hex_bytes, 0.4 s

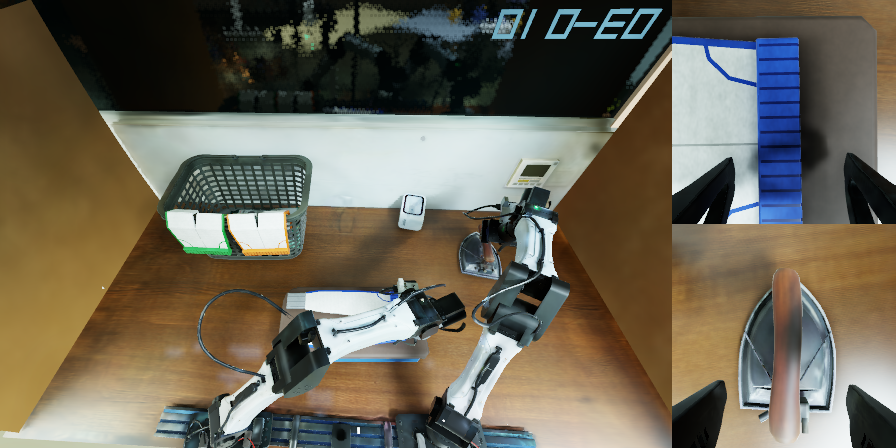R 484 712 542, 10 88 47, 98 0 -21, 76. L 166 765 308, 0 90 44, 100 0 0, 67. Camera 862, -1 76 65, 100 2 0

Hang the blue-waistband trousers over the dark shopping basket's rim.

7F47F48168067F17FE47C7FD80180A7ED7F580D5E2
